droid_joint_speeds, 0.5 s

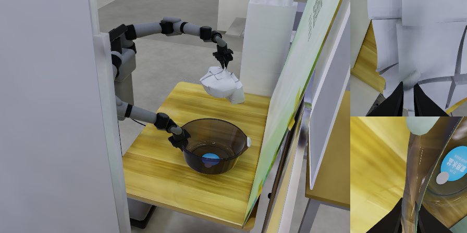R joints -49 63 -54 -93 -27 -28 -54, 472 -255 140, 17 18 -97, 66 71 25, 13. L joints -95 27 -65 -64 8 61 -81, 565 186 424, 20 1 -98, -83 -53 -17, 12. Camera 889 -1511 1250, -28 77 -56, 94 34 0

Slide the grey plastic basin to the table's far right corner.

[0.09, 0.27, 0.05, 0.22, 0.12, -0.07, 0.18, 1.00, 0.42, -0.11, 0.00, 0.06, 0.00, -0.04, 0.22, 1.00]
